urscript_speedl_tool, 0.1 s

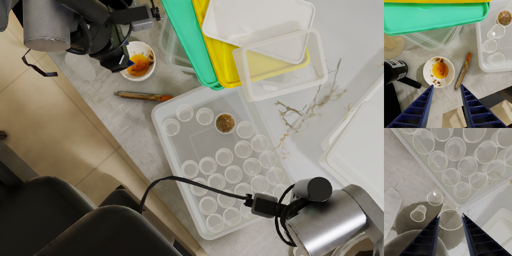R 227 838 -56, 0 100 -1, 22 1 97, 40. L -140 786 289, 32 94 10, 29 0 -96, 48. Camera 965, 0 99 15, 100 0 0

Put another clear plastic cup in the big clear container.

speedl(in_tool([-0.016, -0.010, 0.013, 0.00, 0.00, 0.00]), a=5) # right
rq_move(161) # right
speedl(in_tool([0.000, 0.000, 0.000, 0.00, 0.00, 0.00]), a=5) # left
rq_move(139) # left
